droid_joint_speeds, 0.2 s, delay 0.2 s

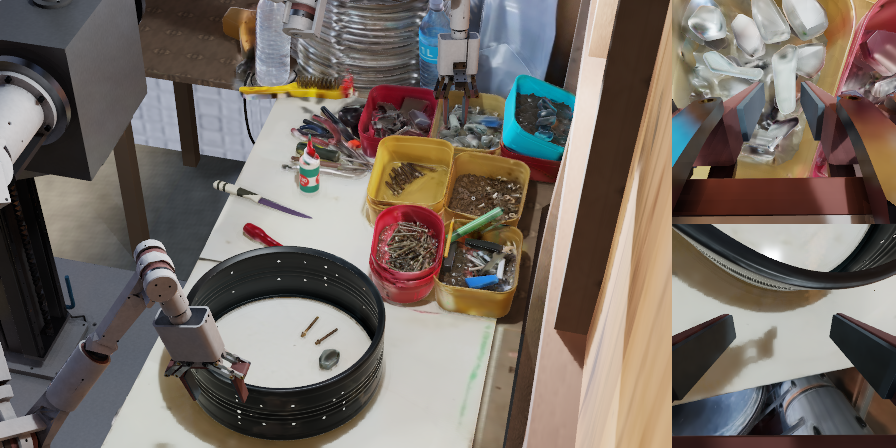R joints 131 -50 -102 -118 55 125 -55, 389 -400 144, 26 1 -97, 97 -1 26, 78. L joints -130 -60 113 -73 -49 98 60, 628 512 75, 6 -21 -98, -95 -30 0, 33. Camera 833 -1424 1559, -17 71 -68, 97 24 0

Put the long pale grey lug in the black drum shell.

[0.00, 0.00, 0.00, 0.00, 0.00, 0.00, 0.00, 0.01, 0.00, 0.00, 0.00, 0.00, 0.01, 0.00, 0.00, 1.00]
